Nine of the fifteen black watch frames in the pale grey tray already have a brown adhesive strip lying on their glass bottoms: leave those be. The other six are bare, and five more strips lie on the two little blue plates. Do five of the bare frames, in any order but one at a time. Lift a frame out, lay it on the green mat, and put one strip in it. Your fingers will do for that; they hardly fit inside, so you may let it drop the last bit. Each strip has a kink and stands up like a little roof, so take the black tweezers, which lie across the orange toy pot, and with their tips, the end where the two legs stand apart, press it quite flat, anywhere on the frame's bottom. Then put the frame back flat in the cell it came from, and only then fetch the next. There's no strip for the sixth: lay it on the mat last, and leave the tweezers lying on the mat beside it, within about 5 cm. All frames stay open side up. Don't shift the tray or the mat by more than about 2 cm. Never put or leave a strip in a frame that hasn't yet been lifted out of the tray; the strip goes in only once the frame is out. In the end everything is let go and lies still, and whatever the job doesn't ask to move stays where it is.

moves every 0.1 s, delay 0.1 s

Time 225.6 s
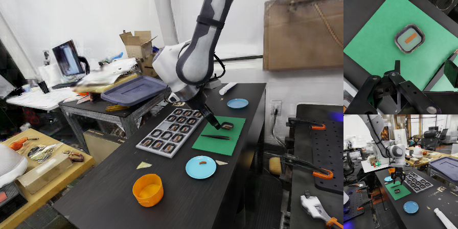C527 R524600404536593510529499404066e574451369

R535489509485454529500
R530490507486460524500
R521491502489471517500
R514496498493481512500
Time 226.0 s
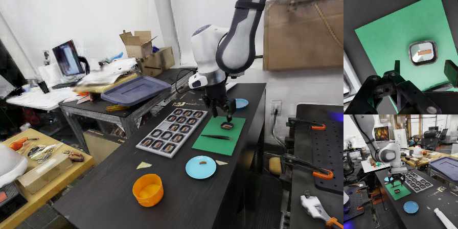C527 R531599408510599504564497423066e587444370

R508502495496488508500
R506508493498493506500
R505513493498497504500
R504514493499500503500
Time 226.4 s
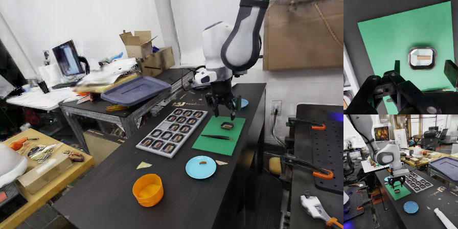C527 R532600409503600501575498434066e590444372

R505514496
R505510498
R504506499
R503502499
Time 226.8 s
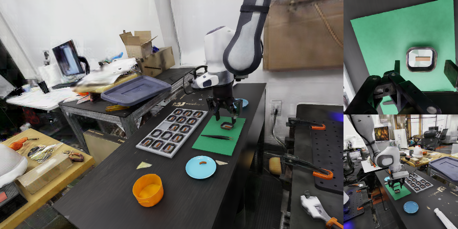C527 R533604408502600499575498434066e589445374

R502500500
R503500500
R503500500
R503500499
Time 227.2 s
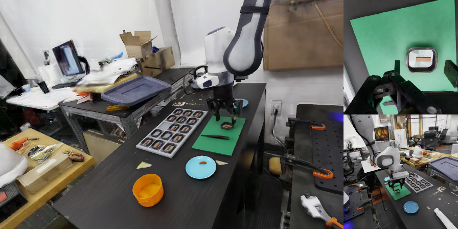C527 R533604408501600499575499434066e589446375

R504500498
R503500497
R502499498
R501498499
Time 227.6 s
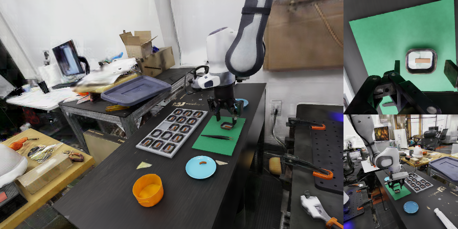C527 R533604408500600500575500434066e589446375

R501498500
R500498500
R501498501
R501498501
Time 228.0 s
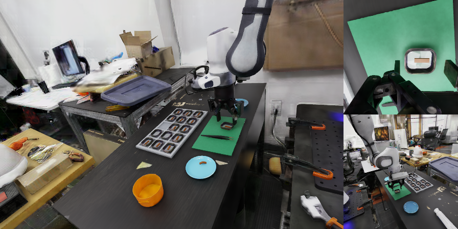C527 R533604408500600500574500433066e589446375

R501498501
R501498500
hold
hold
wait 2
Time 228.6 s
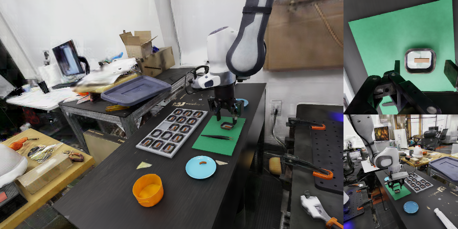C527 R534604408500600500574500433066e589445374

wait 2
R498502501499499500500
R497505503
R497507503
R497510503
R497511503
R497513502
R496513501
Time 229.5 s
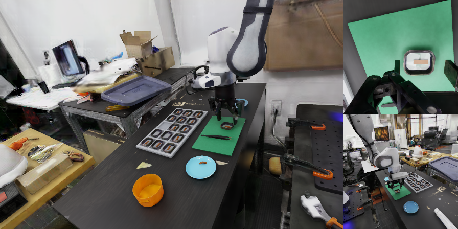C527 R534604408501600500575500434066e589445374

R495513501
R494512501
R494510502
R494509502
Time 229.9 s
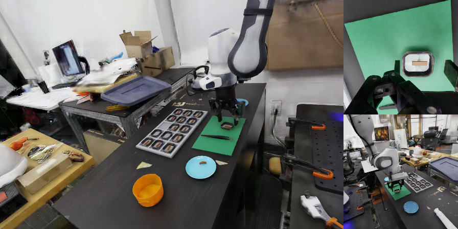C527 R535605408501600500575499434066e588446375

R494509503
R494508503
R494508503
R495506502500499501460
R496503502500499500460
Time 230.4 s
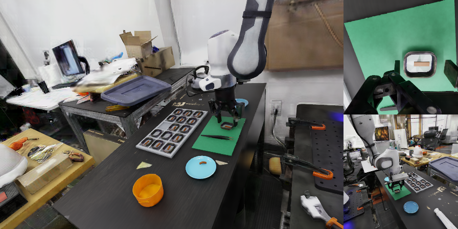C527 R534607408500600500575500434065e588447376

R500500499500500500460
R502498498500500500460
R503490497500500500460
R503483497500500500460
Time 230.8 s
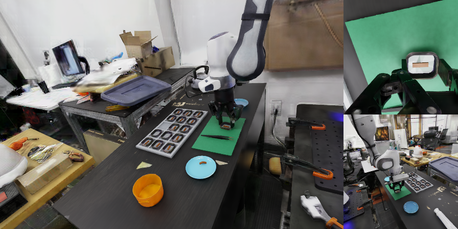C527 R533608408500600500575500434048e587448377

R493470501500506500460
R484457504500512500490
R464456513500525499490
R446460519500537498490
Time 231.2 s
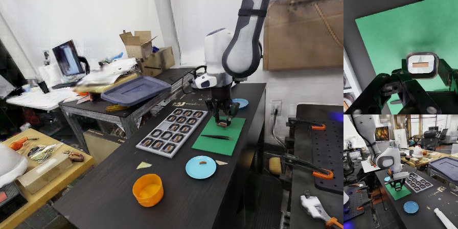C527 R528603410498600500570501429048e587447375

R430473523499546498490
R419485524498550498490
R414496525497553498490
R412504528496554498490
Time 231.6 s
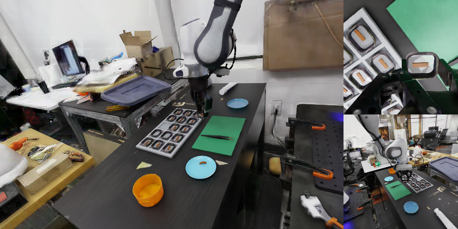C527 R508593417498600503533504406048e582448373

R411508530495554499490
R410508532496554499490
R417509529496550499490
R424509526496545499490
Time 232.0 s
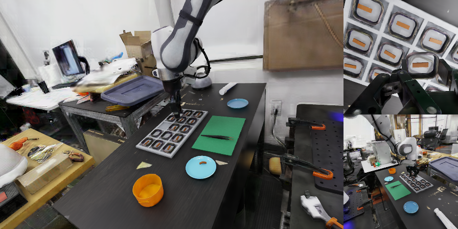C527 R479594427499600503472502404048e567462377

R446515517496531499490
R465520511496519499490
R482525505496510499490
R492526502496506499490
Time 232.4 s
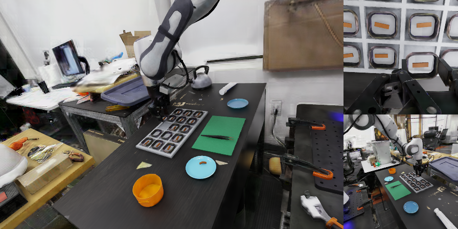C527 R466600431499600503449502414048e557474378

R497520500496504499490
R497514499497502499490
R496506498497502500490
R496502497497501500490
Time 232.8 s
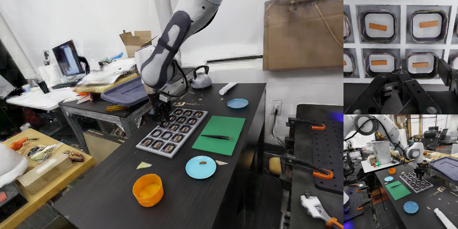C527 R466607432501600502447502415048e555480380

R497499497497501500490
R498499497497501500490
R498499497497501500490
R498499497497501500490
R498499496497501500490
R498499496497501500490
R498499497497501500490
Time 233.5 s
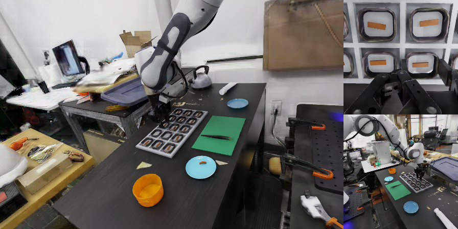C527 R466607432500600502447502415048e554481380

R499499497
R500499497
R500498497
R501498497
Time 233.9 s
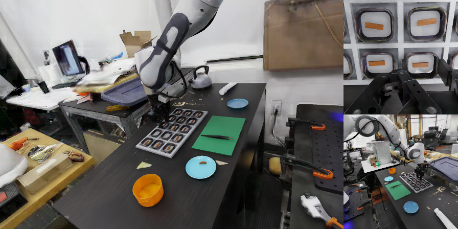C527 R465607431500600500445500416048e554481380

R501499498
R502499500
R502499501
R502499501
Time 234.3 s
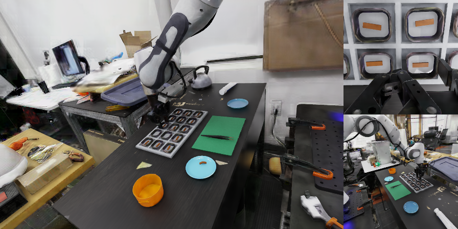C527 R465607431500600500446500416048e554481380

R502499501
R502499501
R502499501
R502499501
R502498501
R502498501
R501499500
R501499500
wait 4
R501499500500500500514
R501499499500500500510
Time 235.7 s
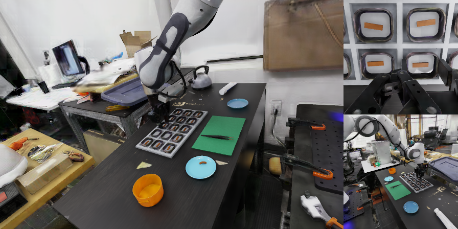C527 R465607431500600500446500416048e554481380

R500499499500500500510
R500498499
R502498497
R503497496
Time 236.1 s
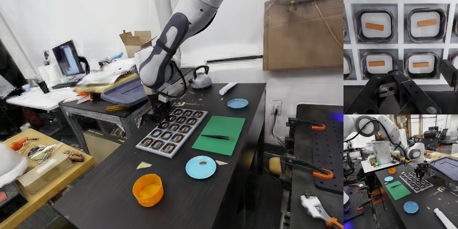C527 R465607431500600500446500416058e554481380

R503491496
R504485495
R505477484
R506471472
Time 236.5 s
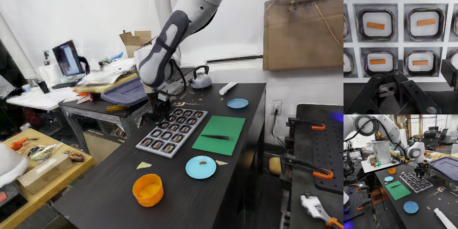C527 R465604431500600500446500416058e555478379

R508476450
R510483433
R511494436
R509502448501503501500
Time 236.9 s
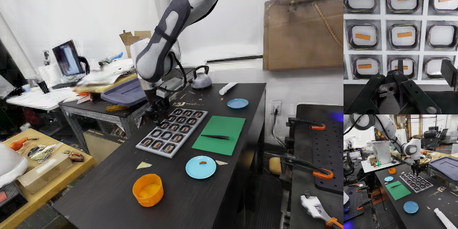C527 R466598417502600498448499414058e557471375

R508510470502503502500
R506515487502503502500
R503515497502503502500
R500513501502503502500
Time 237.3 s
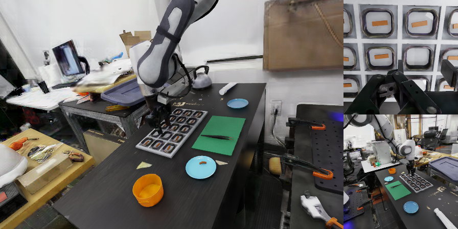C527 R469601409503600498448499415058e557468371

R497510502502503503500
R495508502502503503500
R495508501502503503500
R495507501502503502500
